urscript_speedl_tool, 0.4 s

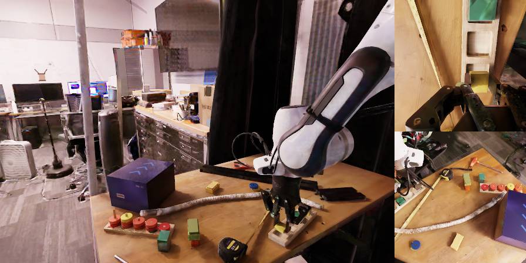R 235 427 547, -1 100 0, 66 0 -75, 27. Camera 469, -1 25 97, 100 2 0

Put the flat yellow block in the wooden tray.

speedl(in_tool([0.000, 0.000, -0.001, 0.00, 0.00, 0.00]), a=5)
rq_move(215)
